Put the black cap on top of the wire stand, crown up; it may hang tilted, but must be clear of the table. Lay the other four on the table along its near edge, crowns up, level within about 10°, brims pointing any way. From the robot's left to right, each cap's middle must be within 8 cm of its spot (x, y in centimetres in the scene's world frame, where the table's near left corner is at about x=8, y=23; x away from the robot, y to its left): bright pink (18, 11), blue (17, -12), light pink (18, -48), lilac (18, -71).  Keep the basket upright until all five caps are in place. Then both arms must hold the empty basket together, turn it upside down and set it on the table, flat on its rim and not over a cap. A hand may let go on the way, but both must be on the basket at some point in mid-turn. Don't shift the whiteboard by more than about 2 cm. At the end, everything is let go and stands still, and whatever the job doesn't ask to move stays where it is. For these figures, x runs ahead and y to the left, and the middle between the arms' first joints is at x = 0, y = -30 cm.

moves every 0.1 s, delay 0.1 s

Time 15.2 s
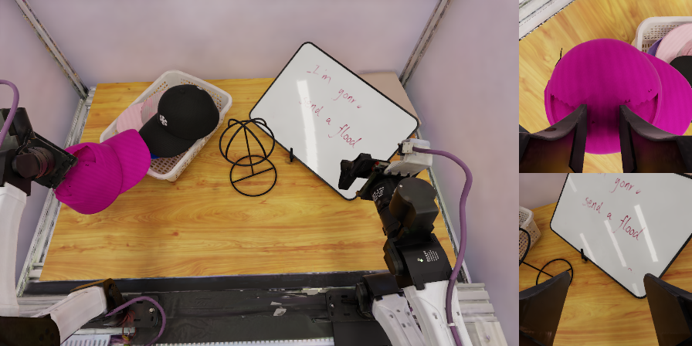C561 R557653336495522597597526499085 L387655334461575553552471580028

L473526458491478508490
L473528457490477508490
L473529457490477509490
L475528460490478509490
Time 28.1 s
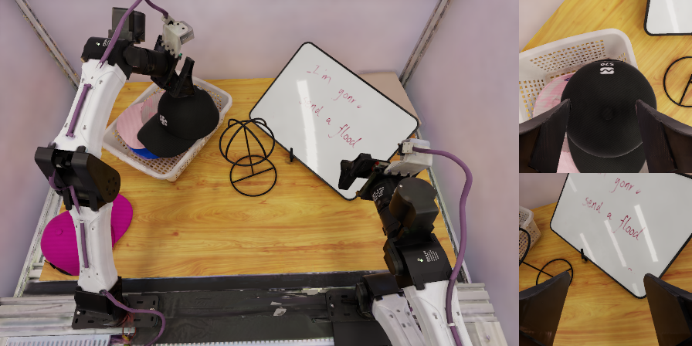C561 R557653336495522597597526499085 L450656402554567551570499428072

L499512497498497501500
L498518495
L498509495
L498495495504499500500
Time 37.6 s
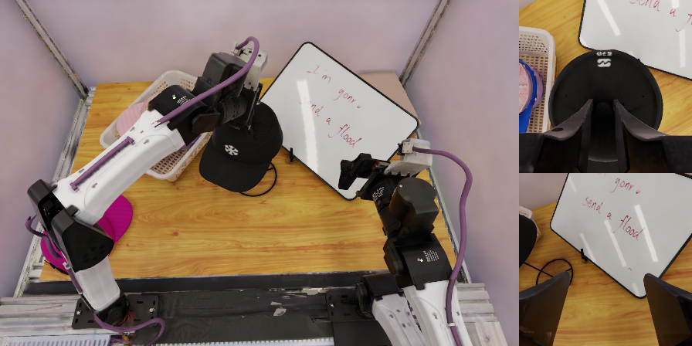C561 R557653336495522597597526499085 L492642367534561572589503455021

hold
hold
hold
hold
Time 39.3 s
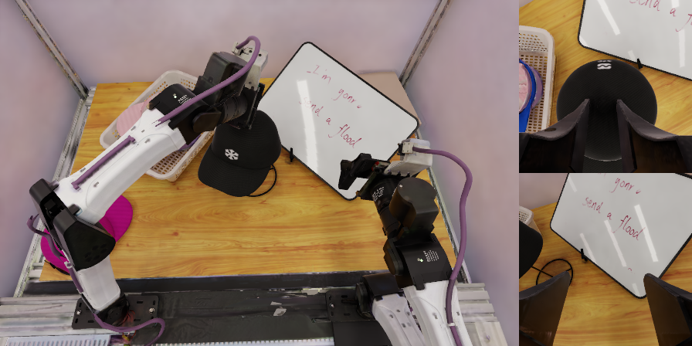C561 R557653336495522597597526499085 L492642367534561572589503455028

L498491498500500501524
L496478496500500501537
L493467494499499501521
L485467499498498502525
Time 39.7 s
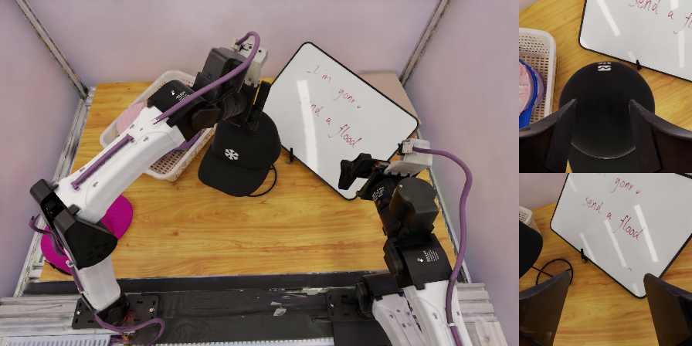C561 R557653336495522597597526499085 L493637367535560572589502455070

L476475502496496504512
L466499511493493507511
L460518519491491509500
L463527518491492509500
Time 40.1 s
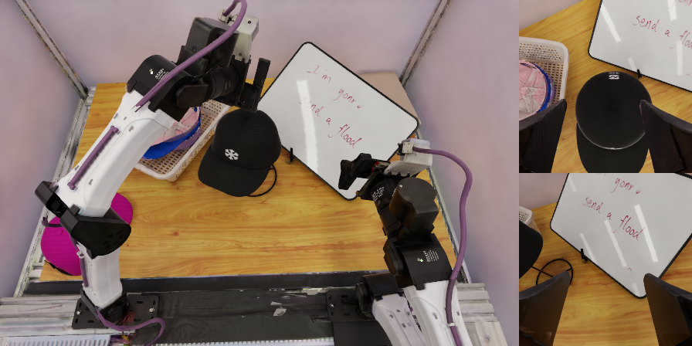C561 R557653336495522597597526499085 L486628371530559574592502461084

L466529519492493509500
L469524520494494507500
L469524522494493506500
L475520518495495505500
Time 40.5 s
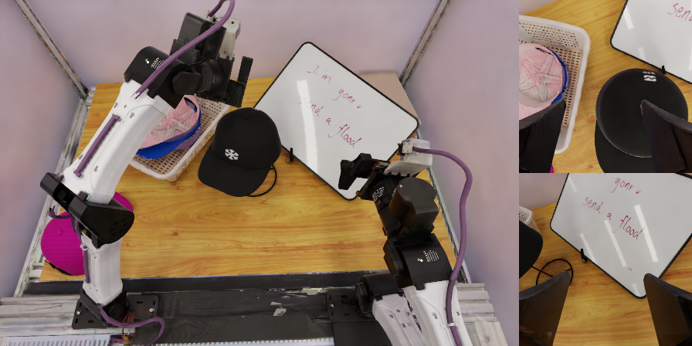C561 R557653336495522597597526499085 L476636378520566572595505469084

L476523518495495505500
L476523517496496505500
L473525519496495506500
L477523516496496505500
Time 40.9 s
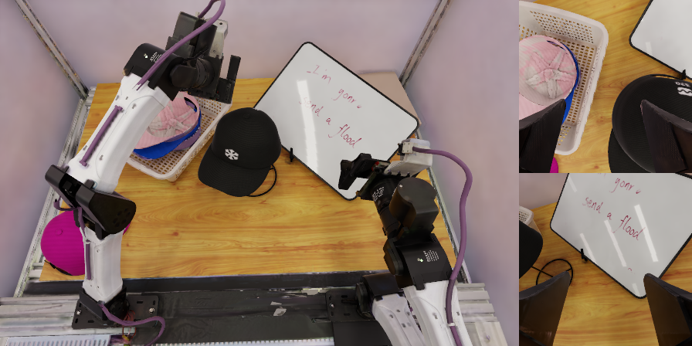C561 R557653336495522597597526499085 L469641383514569571597506475084

L478530518495496506500
L479535518494496506500
L477538519494495507500
L480534516495496506500
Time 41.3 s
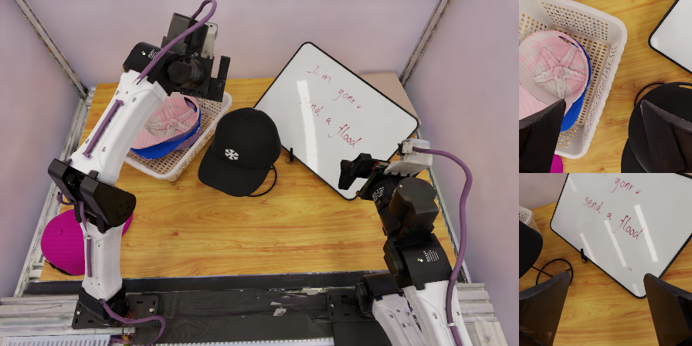C561 R557653336495522597597526499085 L461649389507573568598509481084

L481531514495497506500
L484525511497497505500
L486522511498497505500
L486520510498498505500
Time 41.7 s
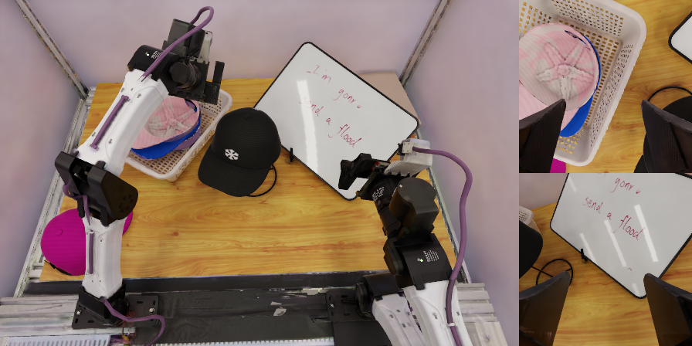C561 R557653336495522597597526499085 L457657392503576565598510484084

L487519509498498505500
L488518507498498505500
L488516506498498505500
L489515505498498505500
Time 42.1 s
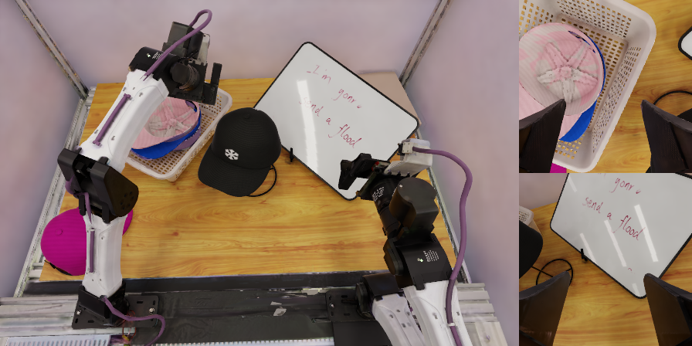C561 R557653336495522597597526499085 L455660394501577564598511485084

L489515505498498505500
L488515505498498505500
L488512504499498505500
L490509503499498505500
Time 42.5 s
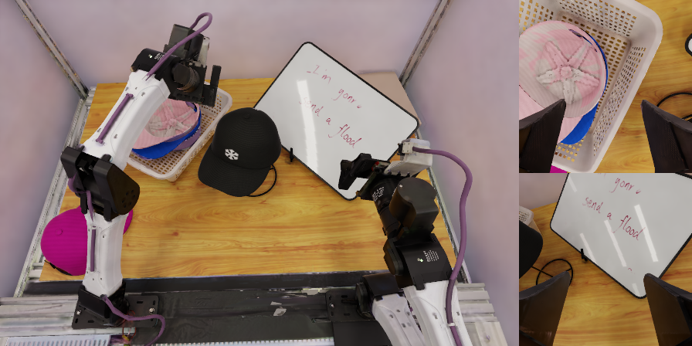C561 R557653336495522597597526499085 L454662395500578562598512486084

L491507502499499504500
L492507501499499504500
L493506501499499504500
L493505501499499504500
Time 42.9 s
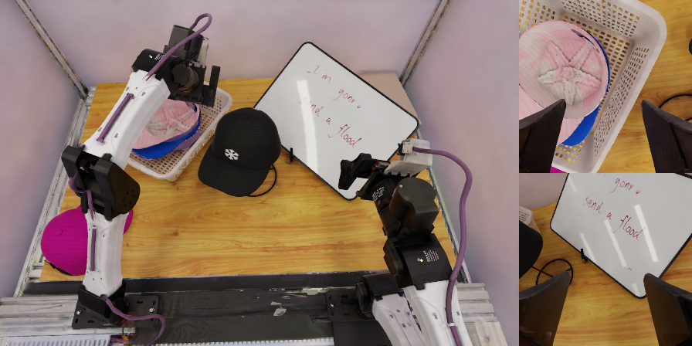C561 R557653336495522597597526499085 L453663396499578562598512487084

L494505501499500503500
L495504500
L496501499
L498500499
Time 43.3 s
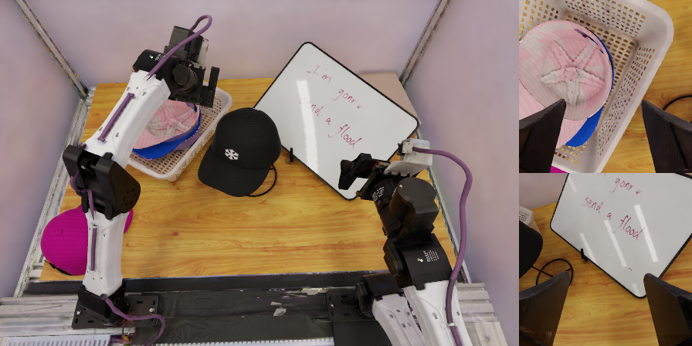C561 R557653336495522597597526499085 L451664396497579562598515487084

hold
hold
hold
hold
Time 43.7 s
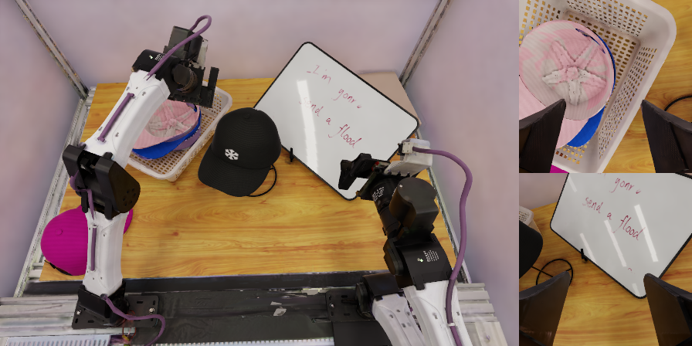C561 R557653336495522597597526499085 L451665396496579562598515487084

hold
L501498499
L501498499
L501498499
L501498499
L500498499
L500498499
L500498499
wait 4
R497499501499499502500 L501501501501499500496
R493498503498498503500 L501503504502498500500
R485495507496495507500 L503507510504495501483
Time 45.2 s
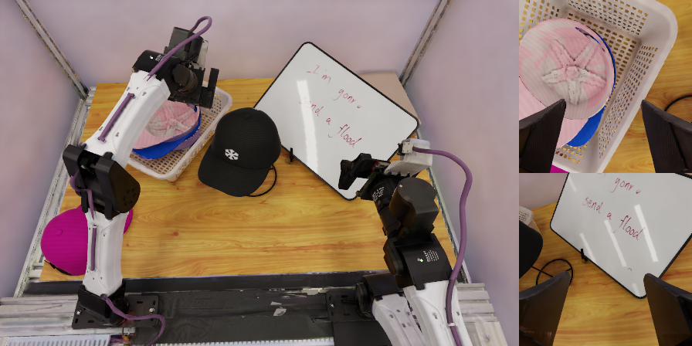C561 R557653336495523597597526499085 L451666396496579561598515486083

R479491510494493511500 L504508517507493501485
R469485512493490515500 L506512524509490501472
R462483513491488518500 L507522529509487501481
R457483512490486520500 L508532529508488501476
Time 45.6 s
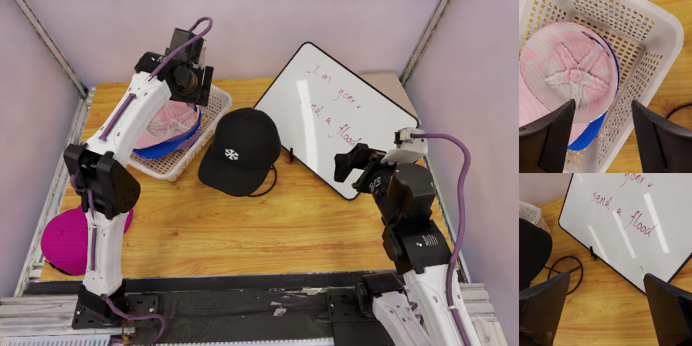C561 R551651340486529595593536503085 L450667399490576564598517494050

R456483512489486521500 L510536527507489501488
R467488506492489516500 L510522520507492500492
R469487504492490515500 L508518515507494500500
R471489503492490513500 L507519511505496500500
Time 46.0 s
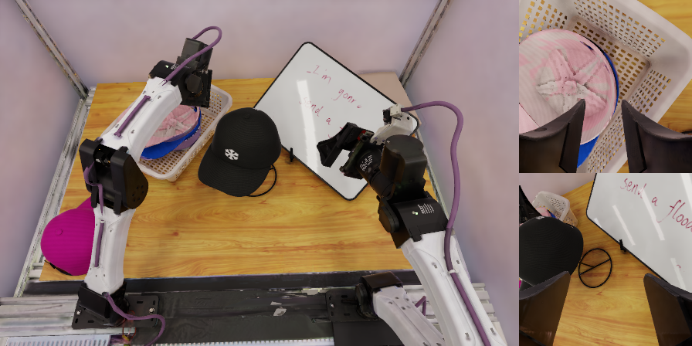C561 R542650345472537588586550506085 L450675404484574566598519502039

R471483503494490513500 L506523509504497500500
R477486502496492510500 L506514508504498500500
R480490499495493509500 L507510508505498499500
R482490499496494508500 L507507508505498499500
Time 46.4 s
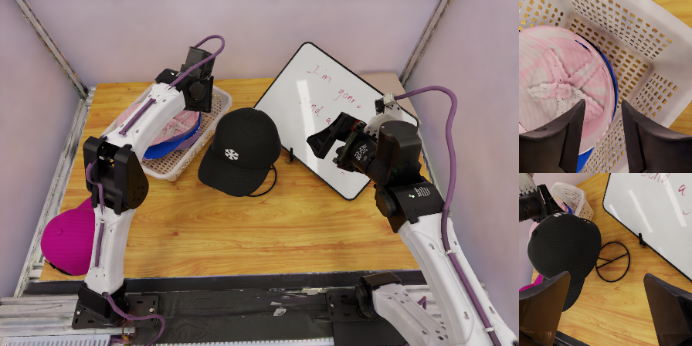C561 R536647346463539584581558509085 L450681405483574565598520503039

R482488501496494507500 L506508507504498499500
R483490500497494507500 L506506506504498499500
R484490500497494506500 L506505506504499499500
R488491498498496505500 L505505505504499500500
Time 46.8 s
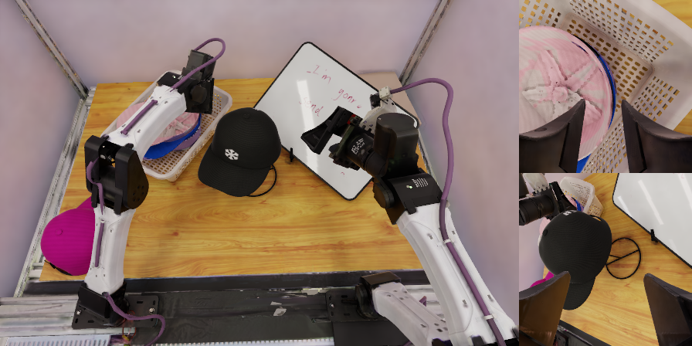C561 R532646347458540581577563509085 L450683405483573566598519504039

R488490499498496505500 L505504505504499500500
R487490499498495505500 L505502505504499499500
R488490499498495504500 L506500505504499499500
R490492499499496503500 L505498505504499499500
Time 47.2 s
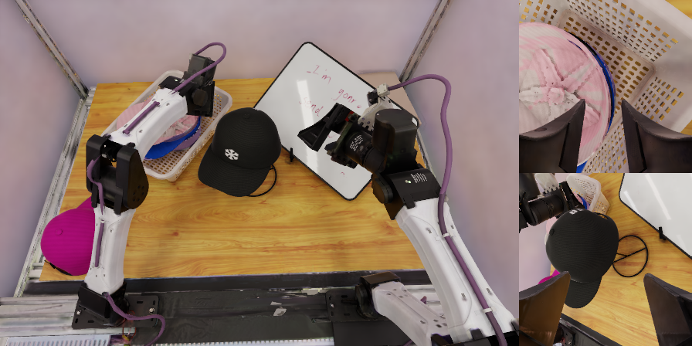C561 R530645348454540579574566510085 L450687405483574565598519504039

R492493497499497502500 L505496505504499499500
R494493496 L505496505504499499500
R494493497 L505496504503499500500
R494494497 L505496504503499500500
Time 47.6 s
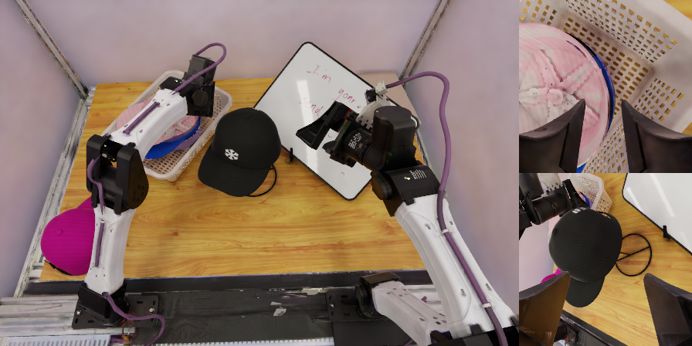C561 R529644348452541578573567510085 L450686406483573566598519504039

R495495498 L505496503503499500500
R497498498 L505497503
L503497503
L501498502
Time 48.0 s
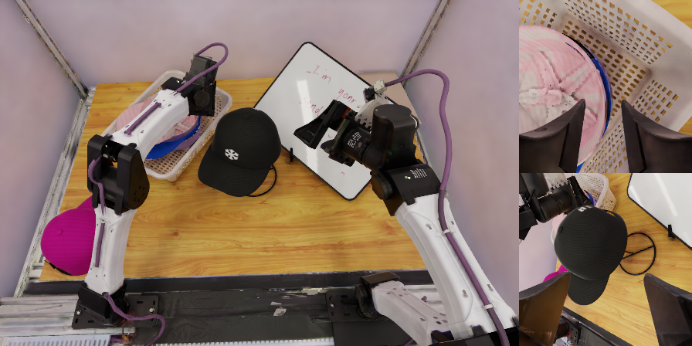C561 R528643348451540577573568511085 L452686406483572567598519505039

hold
hold
hold
L499500501500500500461
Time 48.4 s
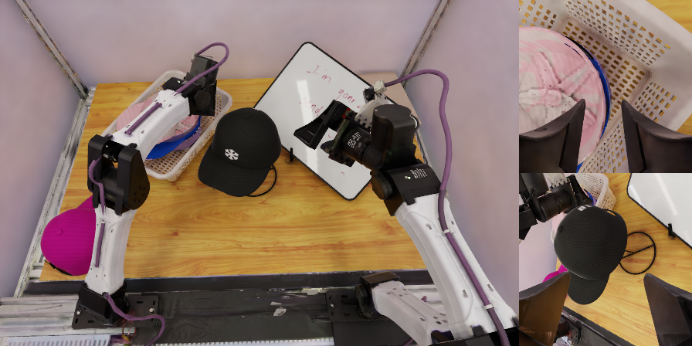C561 R528643347451540577573568511085 L452686406482571568598519505039

L500500501500500500461
L500500501500500500475
hold
hold
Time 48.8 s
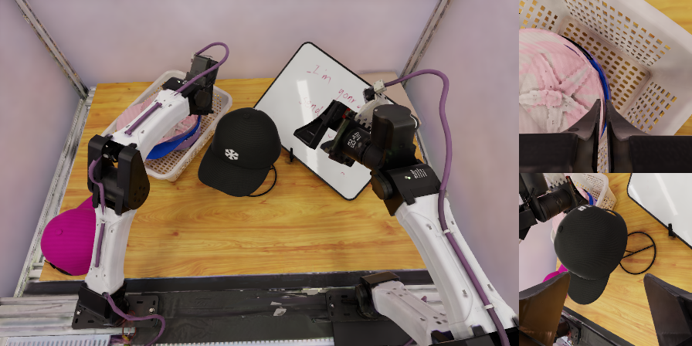C561 R528643347451540577573568511085 L452685406482571568598520506003

hold
hold
L501502499
L500503499
L500503499
L500503499
L501503499
L501502499
L501502499
L500503499
L501503499
L500502499
L501502499
L500502499
L501502499
L501502499
L501502499
L500502499
L500502499
L500502499
L501502499
L500502499
L500502499
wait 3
R497498501499499502500 L500498500
R493496503498498504500 L500495500
R484492506495495508500 L500483499
R476490507492492511500 L499472499
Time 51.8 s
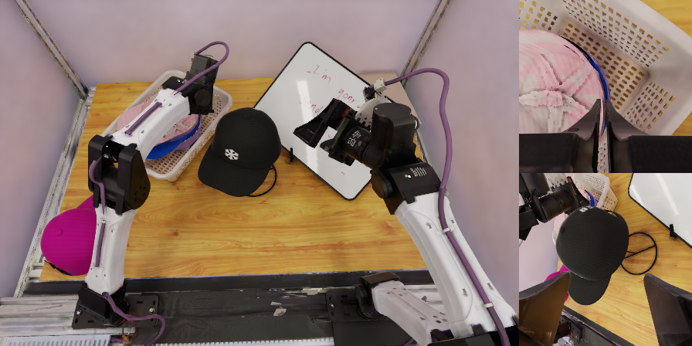C561 R527642348450540577572569511085 L452685406482572568598519505003

R469488508489489514500 L498458496503499499498
R466488507488488516500 L495447494506498500498
R469489504488489515500 L493448492506498501498
R470491502488489514500 L492438487509498500498
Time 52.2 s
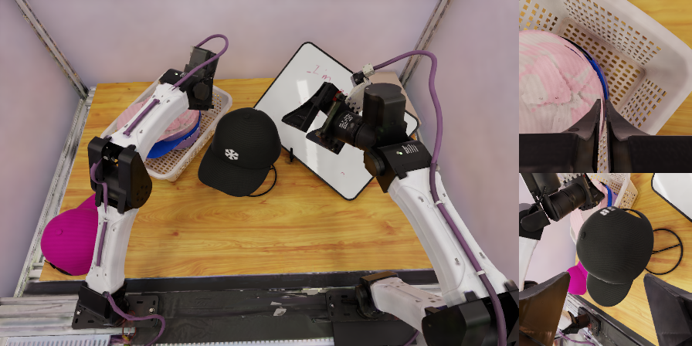C561 R519638352440540569562577510085 L453680406484573566598518505003

R471489502488488514500 L492427483512497499498
R471488503488488514500 L492420479515497498498
R479493500491491510500 L493430483514497499498
R487498496493493507500 L492444489512497500498
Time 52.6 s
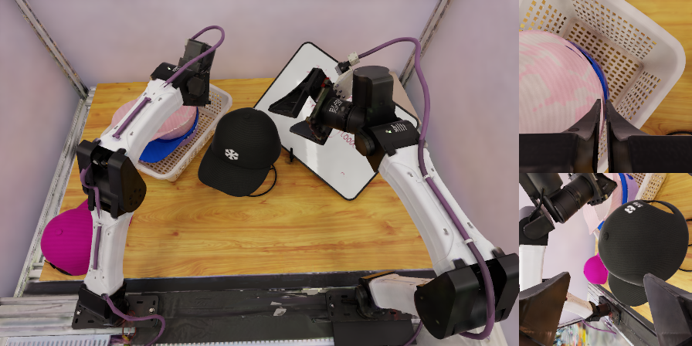C561 R510634356428538558551586507085 L453668401486571569599514506003

R485495497493493508500 L491448489514497500498
R480491501491491510500 L490447484515498500498
R475489506489489512500 L491436478519498499498
R480494503491490509500 L494430486520498497498
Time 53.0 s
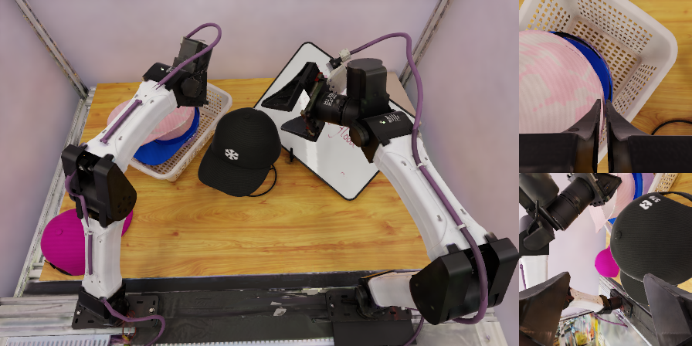C561 R507632356423536553545589505085 L453665396486570570599514505003

R488497498494493506500 L494434496520497497498
R485494499493492508500 L496438494522499496498
R478488503491489511500 L497445487522501495498
R475488506490488512500 L498446482521502495498
